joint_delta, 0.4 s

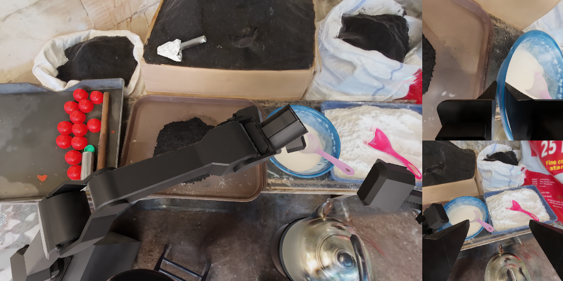R joints 1 70 73 -44 -1 0, 353 -302 271, 75 3 -66, 3 -100 -1, 86. L joints -48 134 118 -42 -12 -72, 418 -96 91, 50 -25 -83, 34 -82 46, 5. Camera 176 -31 628, 36 11 -92, 29 -96 0

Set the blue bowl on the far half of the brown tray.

L502493489514501501495
